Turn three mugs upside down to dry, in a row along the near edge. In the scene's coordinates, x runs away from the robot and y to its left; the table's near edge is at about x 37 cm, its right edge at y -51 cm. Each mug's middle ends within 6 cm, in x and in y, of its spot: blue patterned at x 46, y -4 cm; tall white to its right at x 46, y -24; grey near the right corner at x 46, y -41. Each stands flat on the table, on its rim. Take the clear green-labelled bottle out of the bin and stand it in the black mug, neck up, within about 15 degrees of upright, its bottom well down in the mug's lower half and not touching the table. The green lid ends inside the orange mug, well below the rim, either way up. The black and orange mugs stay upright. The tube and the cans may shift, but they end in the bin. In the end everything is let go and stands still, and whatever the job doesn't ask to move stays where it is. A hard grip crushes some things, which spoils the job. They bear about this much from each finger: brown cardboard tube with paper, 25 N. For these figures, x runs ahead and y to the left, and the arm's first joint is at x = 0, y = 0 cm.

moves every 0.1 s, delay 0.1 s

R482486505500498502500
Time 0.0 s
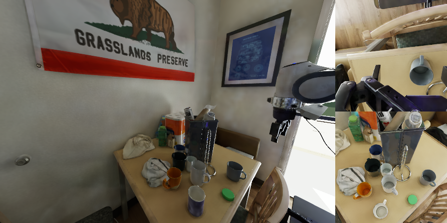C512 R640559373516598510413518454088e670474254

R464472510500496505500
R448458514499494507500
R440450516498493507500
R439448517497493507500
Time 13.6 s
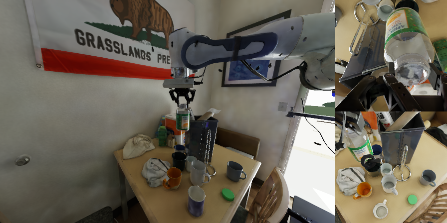C512 R524526402516592536407502538051e618481323

R497537516501503503490
R498539517501503503490
R500544518501503503490
R501538516501503503490
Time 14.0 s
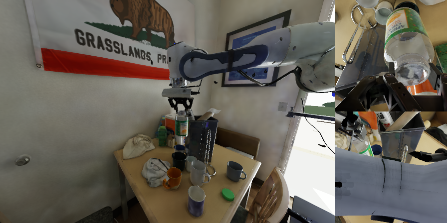C512 R523536405517592535408502538051e617482326

R501539518501502503490
R500540520501502503490
R500544522501502503490
R500537519501502503490
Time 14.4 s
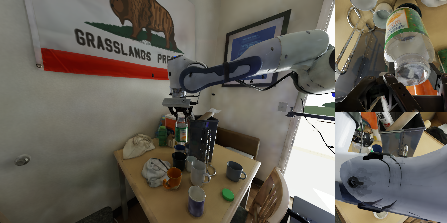C512 R523549409517593533408503538051e618484328

R499538522502502503490
R499538524502502503490
R499540526503502503490
R499535523502502502490
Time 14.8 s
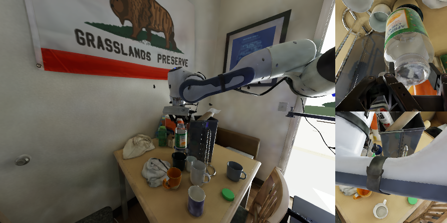C512 R524559413516593533408503538051e617486331

R498533521502502502490
R497528519503502503490
R496523518503502503490
R497520517503502503490
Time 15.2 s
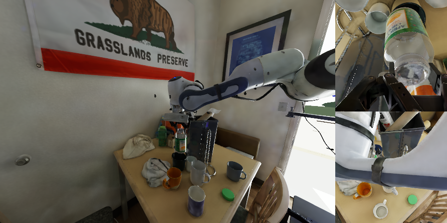C512 R524570417517593532408503538051e616490335

R497517515503502503490
R497514514503502503490
R497512513503502503490
R497511512503502502490
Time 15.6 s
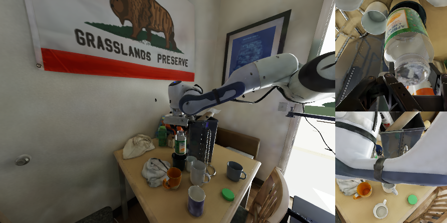C512 R525574419516593532408503538051e615492337

R496511512503502502490
R496511512503502502490
R495509511503502503490
R495506510503502503490
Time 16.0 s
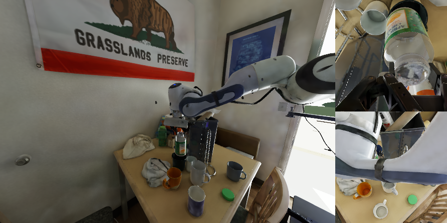C512 R525577420517593532408503539051e615493337

R495503509503502503490
R495502508503502503490
R495501508503502502490
R496501508503502502490
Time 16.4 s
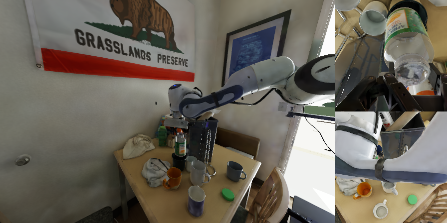C512 R525577421516593533408502539051e615493338

R496502507502502502490
R497502505
R498501503
R499500502
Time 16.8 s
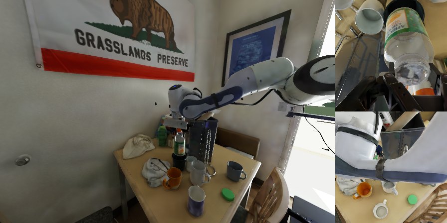C512 R524578422515593534409500540051e615493338

hold
hold
hold
hold
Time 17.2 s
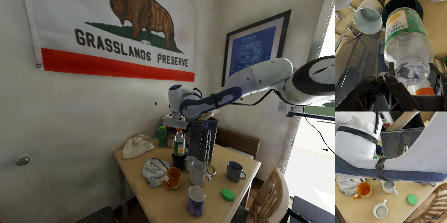C512 R524577423515593534409500541051e614494339

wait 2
R500513500
R500525501498500500490
R500539501
R500547502
R501543501
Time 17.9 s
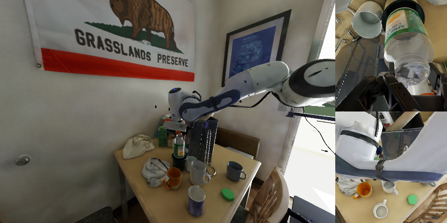C512 R523586423515593533409501541051e613497340

R501538499
R502530498
R502524498
R502519498
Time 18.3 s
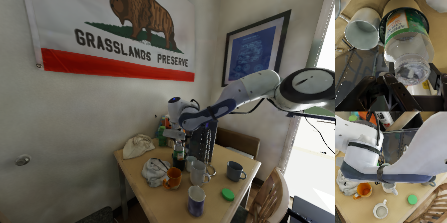C512 R523597424515594532409501541051e612501343

R502515498
R503512498
R503511498
R503510498
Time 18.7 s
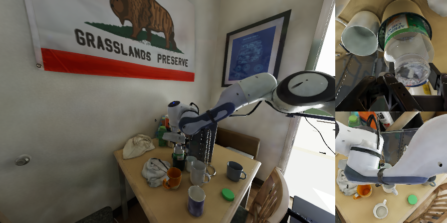C512 R523601424515594532409501541051e611502344

R503510498
R502510498
R502509498
R502506498
